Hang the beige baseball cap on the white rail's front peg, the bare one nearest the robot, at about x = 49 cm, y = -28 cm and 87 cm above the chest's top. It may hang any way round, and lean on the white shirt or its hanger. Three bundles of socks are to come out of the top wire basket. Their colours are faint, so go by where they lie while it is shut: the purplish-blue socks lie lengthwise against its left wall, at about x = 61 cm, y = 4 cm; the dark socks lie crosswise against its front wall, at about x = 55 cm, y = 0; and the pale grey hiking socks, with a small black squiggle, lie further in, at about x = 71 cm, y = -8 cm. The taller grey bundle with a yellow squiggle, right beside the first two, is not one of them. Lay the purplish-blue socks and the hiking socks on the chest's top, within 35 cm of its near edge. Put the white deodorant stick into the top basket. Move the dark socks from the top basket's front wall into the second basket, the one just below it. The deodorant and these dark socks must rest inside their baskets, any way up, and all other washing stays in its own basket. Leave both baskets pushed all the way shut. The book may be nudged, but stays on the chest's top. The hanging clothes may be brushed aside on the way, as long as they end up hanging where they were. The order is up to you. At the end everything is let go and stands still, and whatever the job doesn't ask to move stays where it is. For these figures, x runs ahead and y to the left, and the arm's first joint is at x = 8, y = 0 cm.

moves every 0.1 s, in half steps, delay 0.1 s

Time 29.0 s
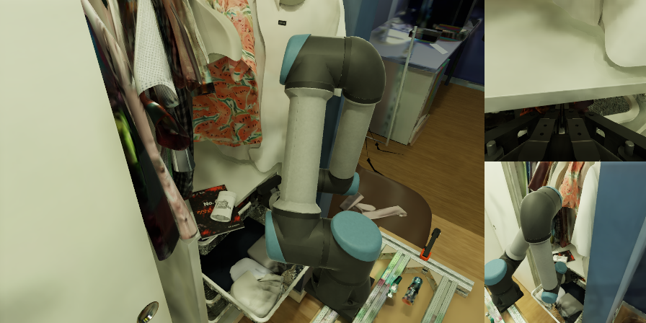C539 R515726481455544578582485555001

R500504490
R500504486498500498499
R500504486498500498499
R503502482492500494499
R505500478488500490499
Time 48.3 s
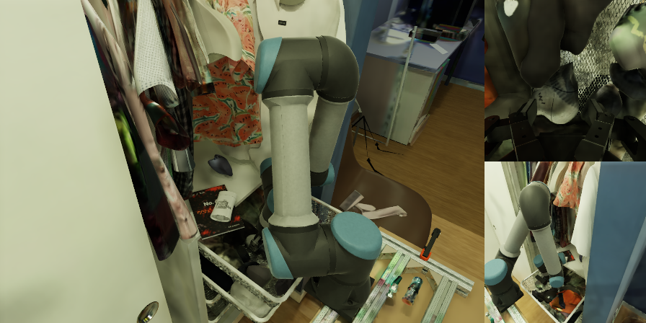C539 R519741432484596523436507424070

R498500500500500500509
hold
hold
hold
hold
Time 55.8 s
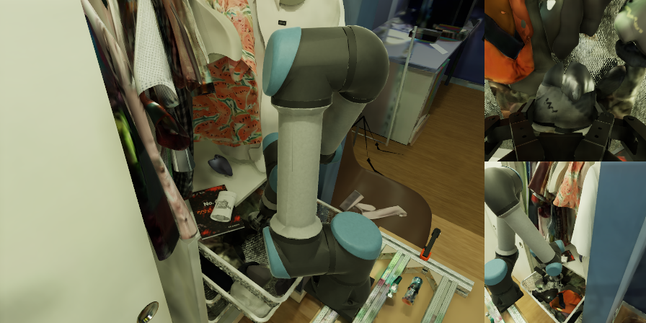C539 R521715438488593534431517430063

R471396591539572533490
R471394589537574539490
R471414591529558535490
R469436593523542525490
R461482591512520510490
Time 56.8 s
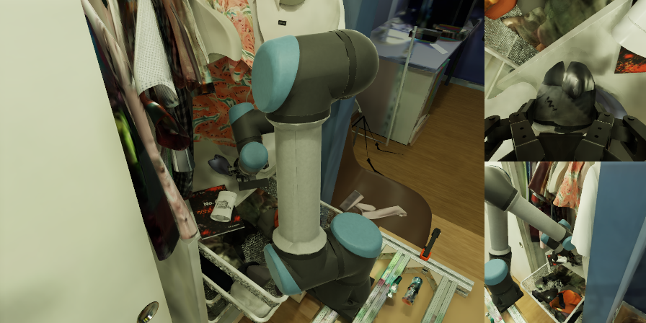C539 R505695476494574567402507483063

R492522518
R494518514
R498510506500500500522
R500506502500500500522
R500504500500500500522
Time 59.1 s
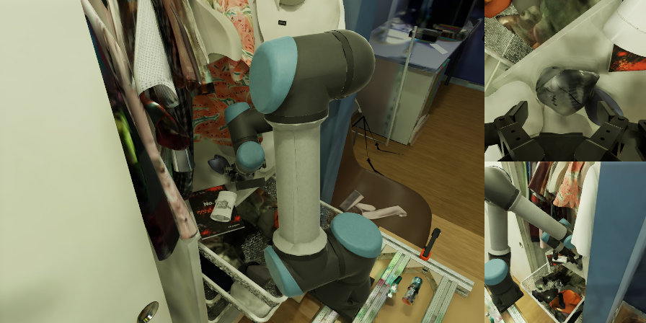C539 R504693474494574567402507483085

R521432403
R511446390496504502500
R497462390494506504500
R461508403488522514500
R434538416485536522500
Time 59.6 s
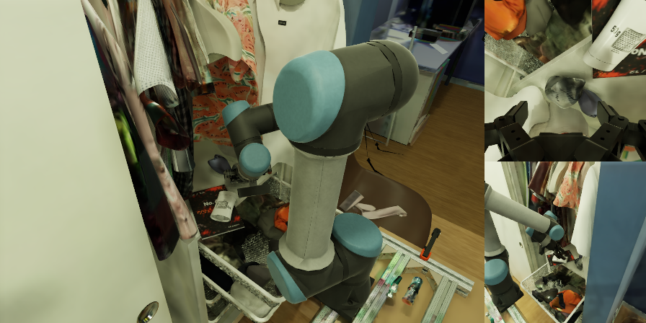C539 R505681452494576565401504486085

R424558436485536520500
R436552444490526512500
R451550461494512504500
R461548471
R474538483
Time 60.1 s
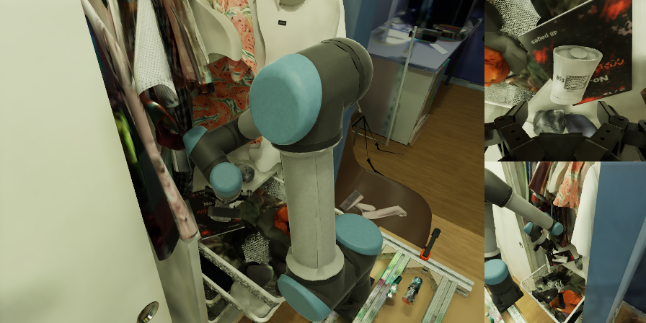C539 R491693438498581559401493507085

R480526487
R490512494
R496504498
hold
hold
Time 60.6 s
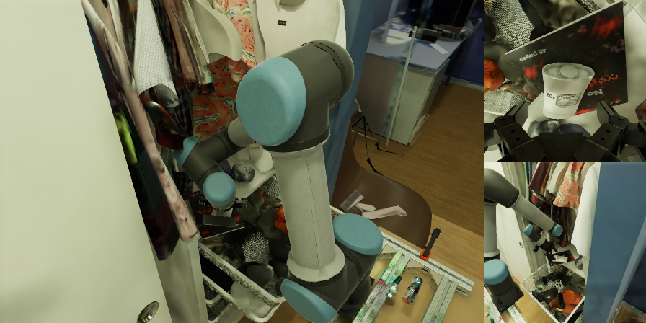C539 R488698437499581559400493507085

R498512508
R497522518
R497532524
R497532524
R497530522
R497526520
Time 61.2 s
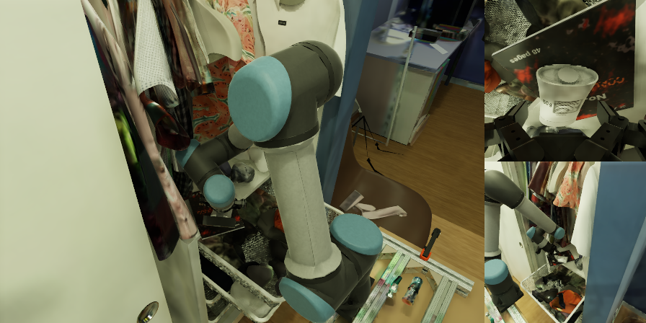C539 R487703441499581559400493507085

R500518514
R500514510
R500506506
R500504502
hold
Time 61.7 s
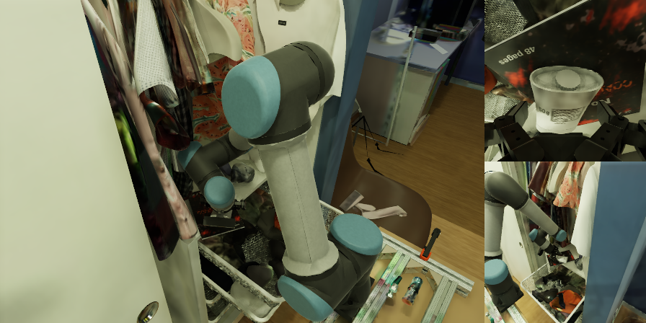C539 R487707443499581559400493507085

hold
hold
R500500500500498500485
R500500500500498500485
R500498500500500500471
R500496500500500500485
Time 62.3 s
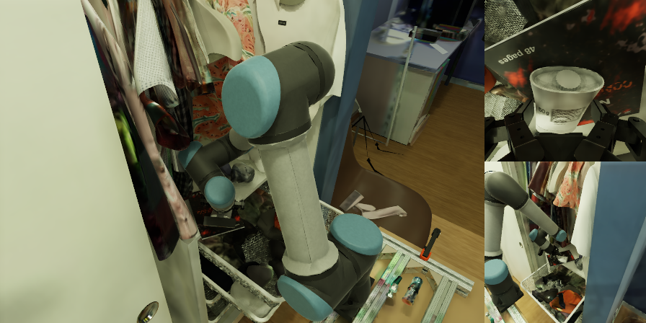C539 R487707443498581559400493506070

R500496500500500500460
R500498500500500500460
R500498500500500500460
R500498500502500500460
hold
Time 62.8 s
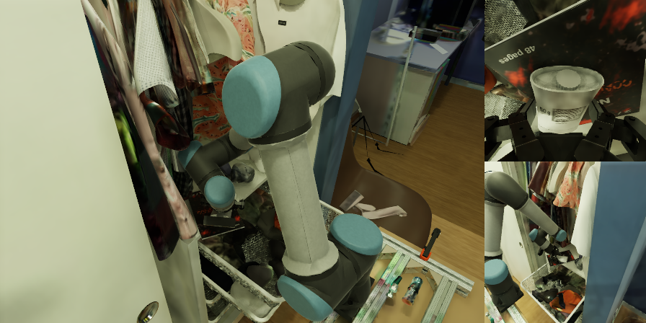C539 R487706443498581559400493506065

hold
hold
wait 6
R502488498
R502474498
R516462486
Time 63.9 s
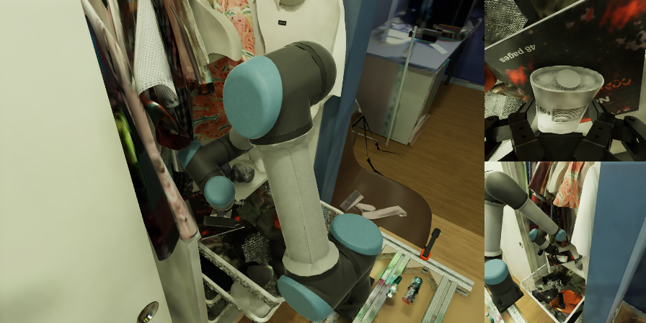C539 R487705443498580559400493507065

R529456477
R555462454
R574468438
R598488433498508500490
R610500441496518500490
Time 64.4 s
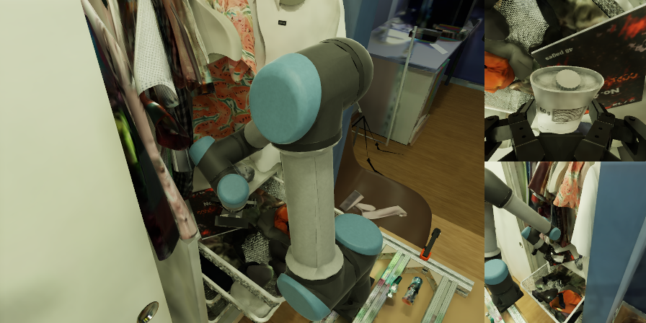C539 R498697434499580559400493507065

R625536469496544502490
R632560494496564502490
R634578510498578502490
R632578508500578500490
R606580503502562498490
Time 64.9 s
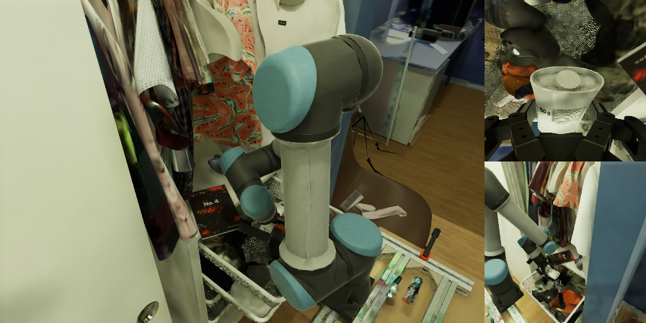C539 R527707430522582553412492547065

R582580500502548496490
R538574499500524496490
R514566502500510498490
R496562504
R496562504
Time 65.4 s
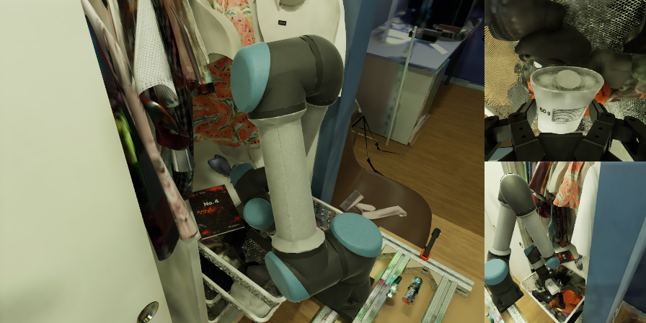C539 R539724430537581547428493569065

R494558504
R496552504
R496536502
R500524500
R500512500500500500520
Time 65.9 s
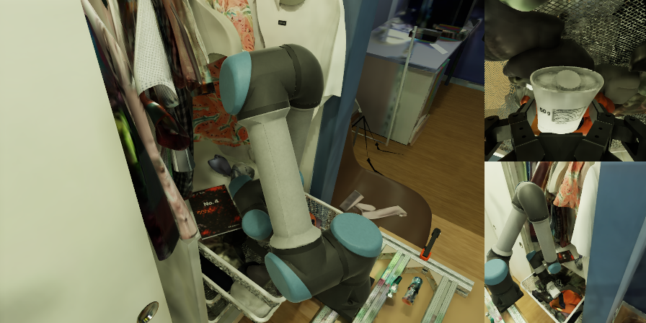C539 R538734431536581547428493569065

R500506500500502500520
R500502498498502500520
R500502498498500500515
hold
hold
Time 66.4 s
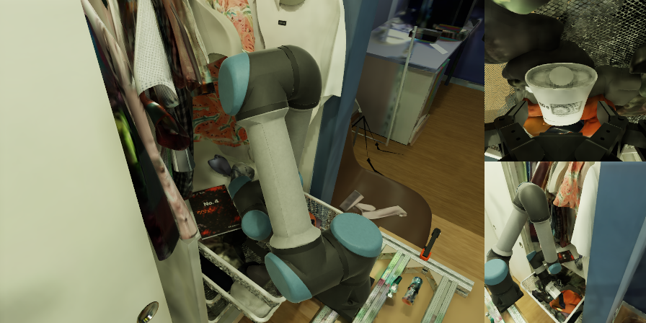C539 R538735431536581546428493569085

hold
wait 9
R500474490
R499448480
R497444462504524506500
R495460452506546514500
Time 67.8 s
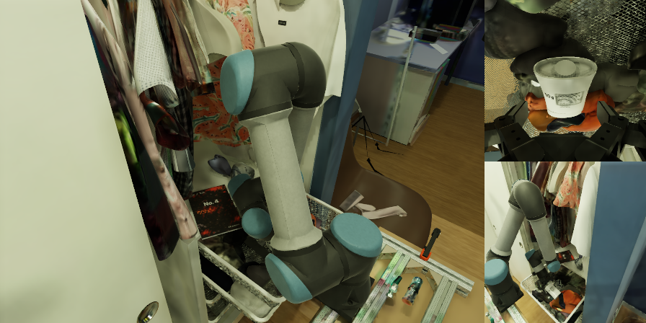C539 R538730429537581546429493570085

R494484440509574522500
R492498436509584524500
R490508432511592526500
R490508430511594528500
R488508430511594528500
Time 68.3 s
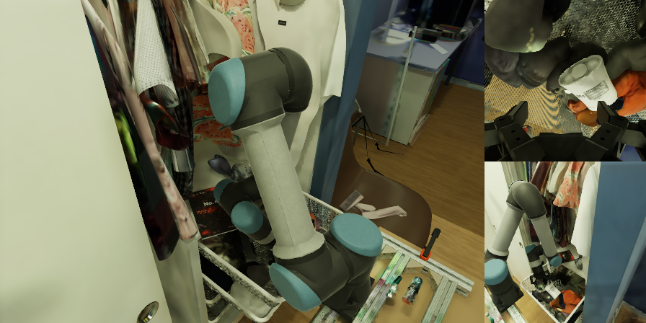C539 R537728414544586526484479597085

R488510430511596528500
R490512436509588526500
R492514442509582524500
R493514456507566520500
R493514466508556516500
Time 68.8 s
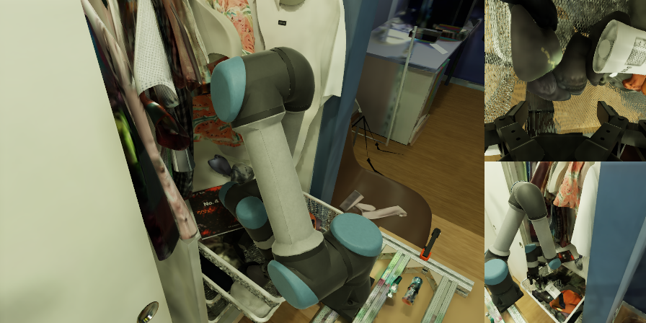C539 R535730399535593503555476580085

R497512478506538512500
R496508486504528508500
R498504494502514504500
R498500498502506502500
hold
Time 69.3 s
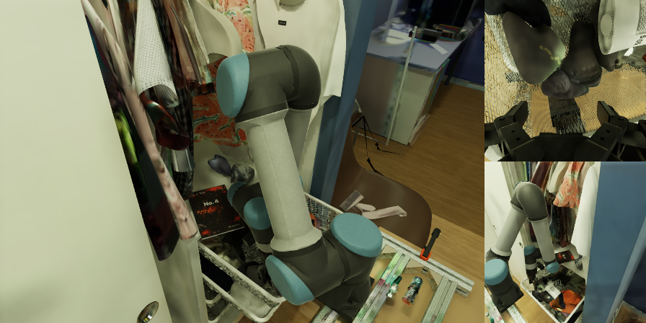C539 R534733395528596498575479563085

hold
hold
hold
R512520504
R522538507
R526552505
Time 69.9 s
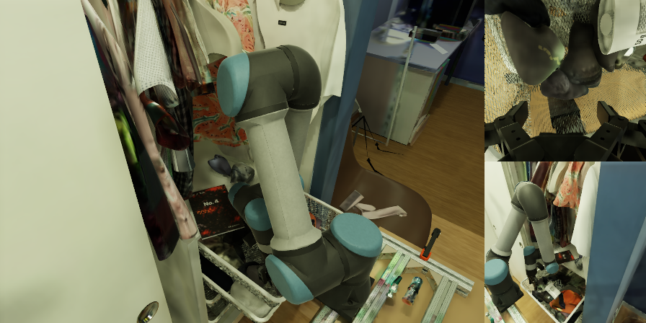C539 R535734395528596499575479563085

R520552501
R514550498
R512546498
R508536500
R506528500
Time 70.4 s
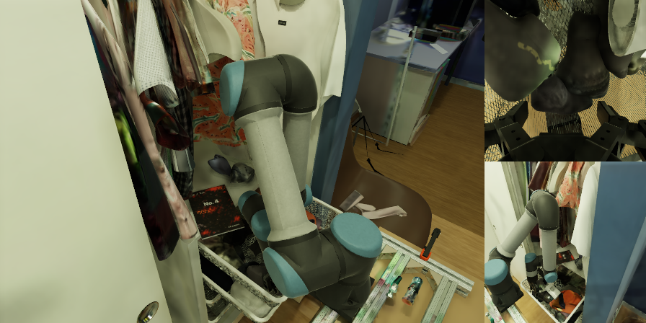C539 R539746395528596499575479563085

R500518502
R498514502
R496510506
R494508508
R494510506
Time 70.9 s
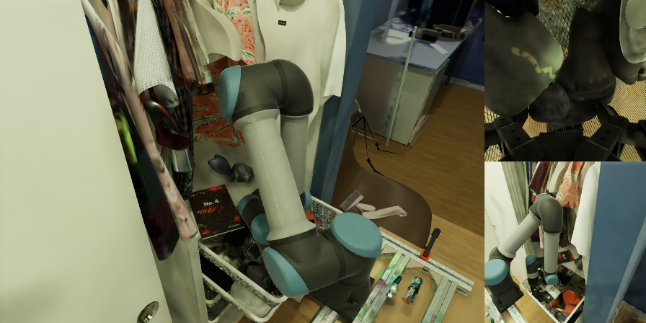C539 R538749396528596498575479563085

R496512502
R502512498
R504512498
R504510498
R502508498
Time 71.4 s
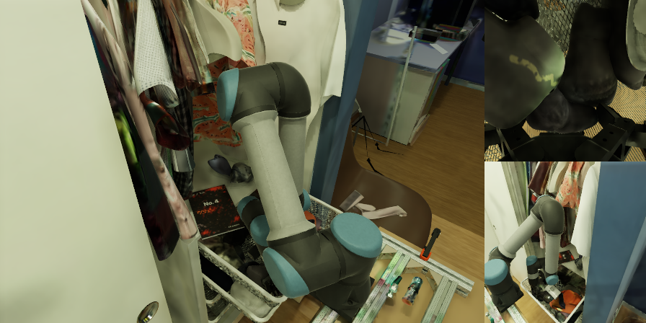C539 R538751396528596498575479563085

R500504498
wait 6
R504496498
R506492496
R504492496
R502496500
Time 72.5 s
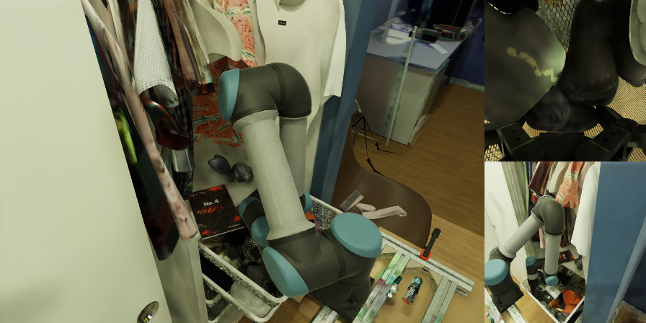C539 R539751395528596498575479563085

hold
hold
hold
hold
hold
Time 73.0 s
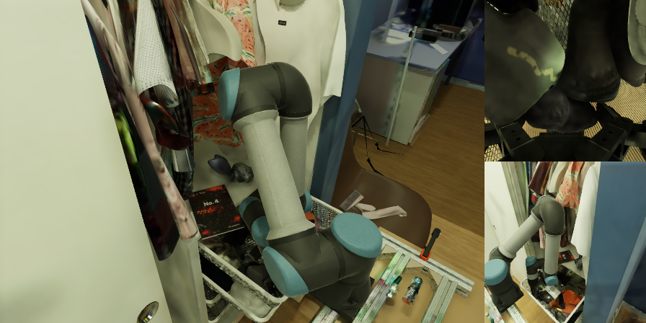C539 R539751395528596498575479563085

hold
R498498502
R496498504
R496498504500500500495
R498500502500500500495
R500500500500500500495
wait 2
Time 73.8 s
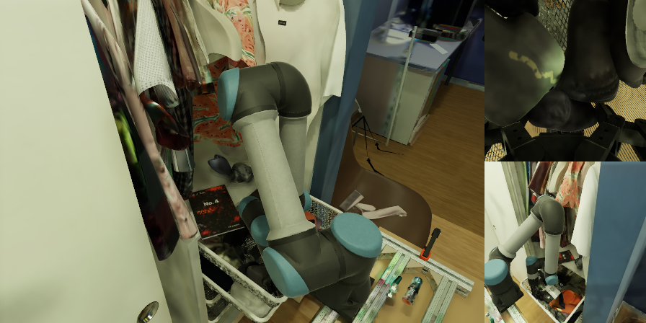C539 R539751396528596498575479563080

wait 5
R500500500500500500492
R500500500500500500492
R500498500500500500483
R500498500500500500489
R500496500500500500478
R500496500500500500478
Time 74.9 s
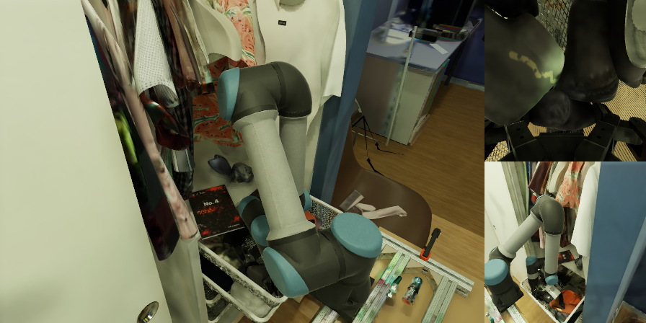C539 R539751396528596498575479563072

R500498500500500500460
R500498498500500500460
R500500498500500500460
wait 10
R502492500
R502486498
R502478498
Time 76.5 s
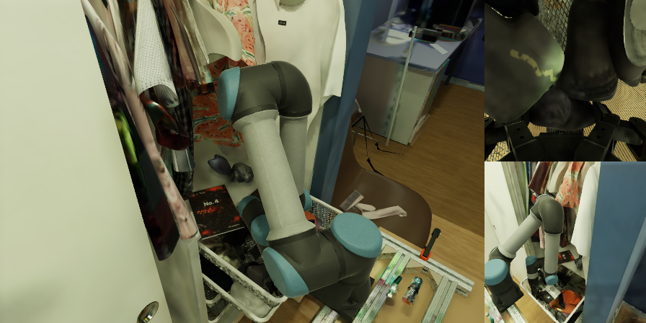C539 R539750396528596498575479563072

R502474500
R504468500
R504464500
R504450502
R502436506
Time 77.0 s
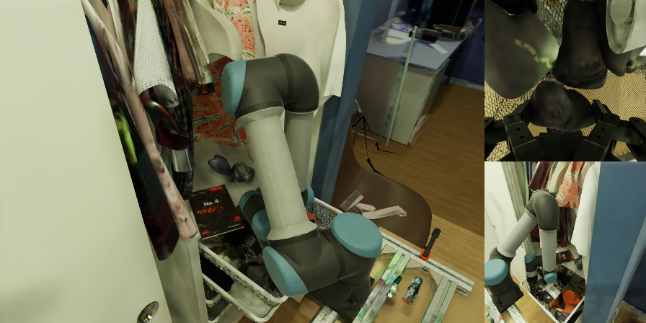C539 R539743395528596498575479563072

R504428508
R504426506
R504426506
R502426506
R502434506
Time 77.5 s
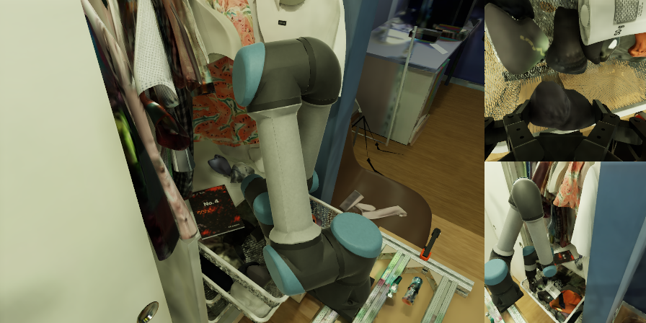C539 R540727396528596498575479563072

R504442506
R504466504
R502486502
hold
hold
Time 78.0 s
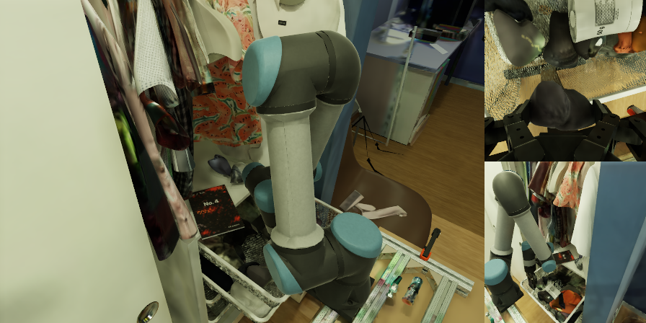C539 R540719397528596498575479563072

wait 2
R519494523496486502490
R539488543492474506490
R566482572488458510490
R580478584486450512490
R594478587484442514490
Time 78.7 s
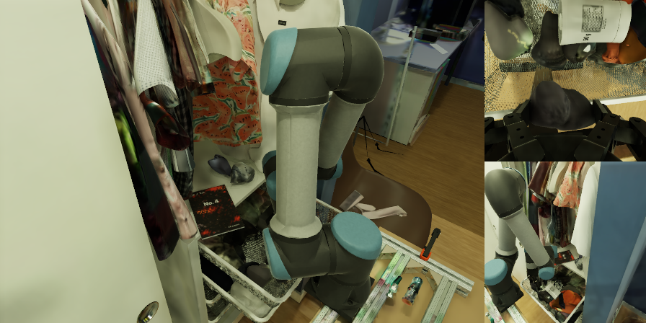C539 R548716406525597498563486577072

R566486556490460510490
R575486554488456510490
R591488539486450512490
R583490528488456510490
R590494511488454512490
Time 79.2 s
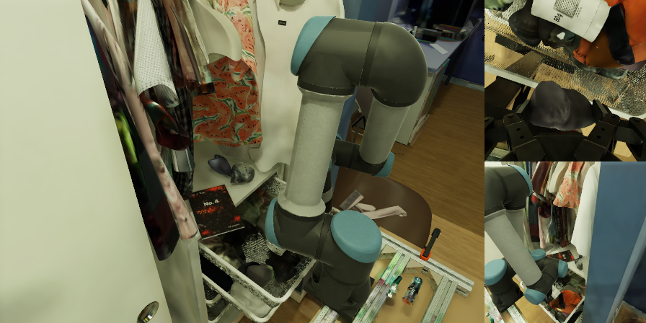C539 R568713419517598494528501596072

R598506503488450512490
R624516493484440514490
R580544488490462508490
R540562495494482504490
R510570498
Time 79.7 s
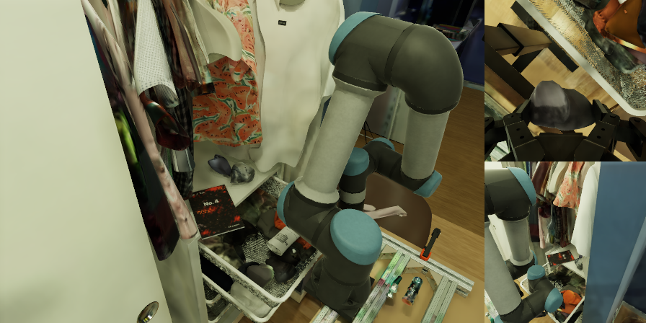C539 R588717418512599490493511599072

R506566498
R502548498
R500534500
R500514500
R500506500
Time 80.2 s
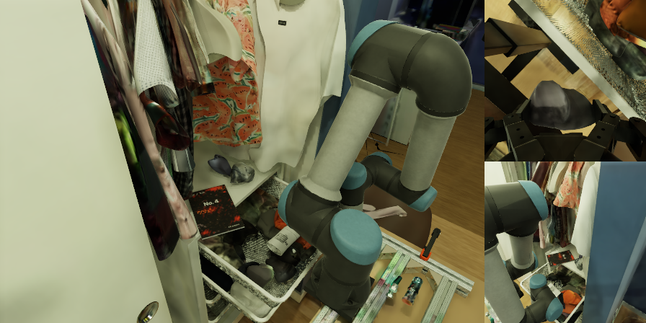C539 R589729418512599489492512599072

hold
hold
R494502506
R488502510
R482502511504498502490
R480500511504496502490
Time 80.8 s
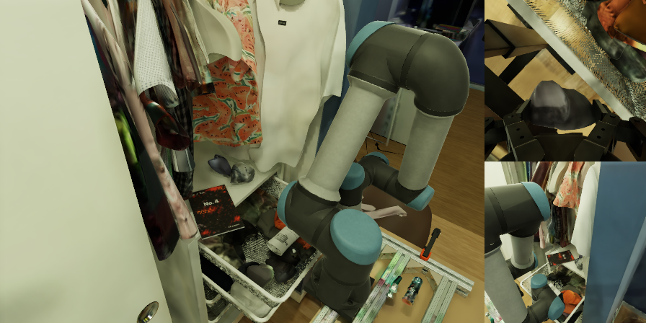C539 R588729419512599490492511599072

R474502513506494504490
R470502515506494504490
R462504517508492506490
R457504519510492506490
R443504524512490508490
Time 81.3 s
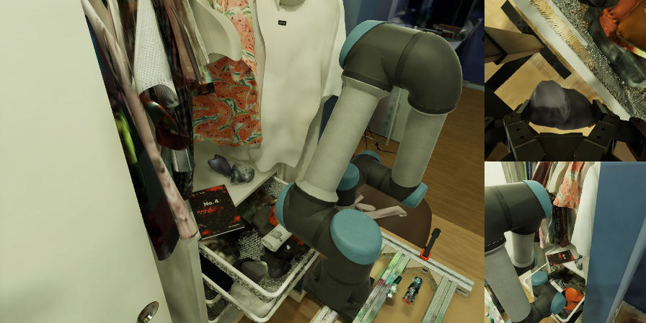C539 R581730422510599495487506599072

R435504530514490510490
R417506540516486512490
R409508543520486515490
R397510549522484517490
R393510551523486519490
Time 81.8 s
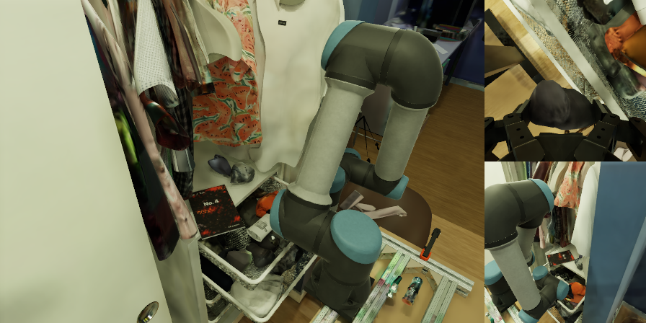C539 R565731431501600508478492597072

R386510553523488521490
R386510553523490523490
R388510553521492523490
R390512553521492525490
R397510549517494524490
